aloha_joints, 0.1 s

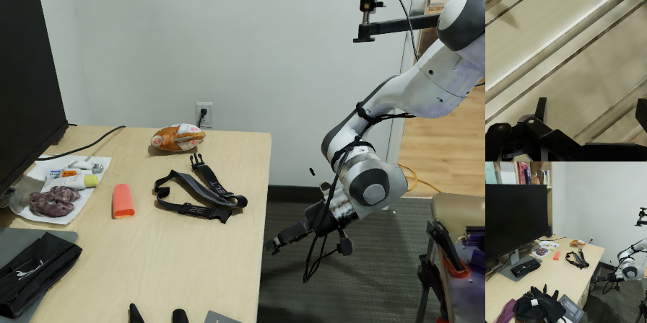R joints -83 88 28 -87 63 144 -116, 454 -359 -161, 81 32 -50, 7 79 61, 88. Camera 315 563 631, 18 -84 -51, -98 -21 0
[-1.442, 1.530, 0.491, -1.521, 1.106, 2.511, -2.025, 1.00]

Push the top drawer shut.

done
